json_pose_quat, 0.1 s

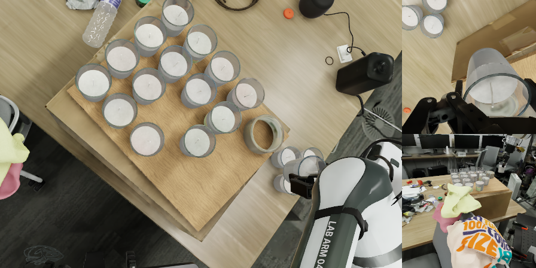R 465 -417 378, 22 9 -97, -32 95 1, 67. Camera 447 12 1114, 12 -25 -96, -1 -97 26
{"arm": {"position": [0.465, -0.417, 0.378], "rotation": [0.118, -0.162, 0.979, 0.027], "gripper": 0.067}}

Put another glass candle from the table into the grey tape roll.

{"arm": {"position": [0.515, -0.391, 0.417], "rotation": [0.105, -0.050, 0.993, 0.004], "gripper": 0.026}}
